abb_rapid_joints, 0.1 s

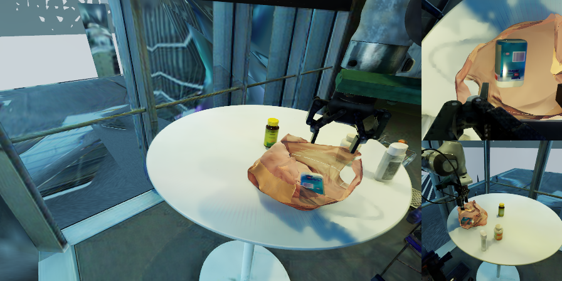R joints -13 -6 26 -140 7 138 62, 480 119 161, 9 6 -99, 80 59 11, 78. Camera 281 567 404, 75 -45 -48, -53 -85 -2
MoveAbsJ [-13.0,-6.2,26.2,-139.9,7.4,137.9,62.2], vmax, fine, tool0;
g_MoveTo 78.3;

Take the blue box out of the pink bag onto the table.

MoveAbsJ [-13.2,-0.2,26.8,-140.9,3.8,144.2,64.7], vmax, fine, tool0;
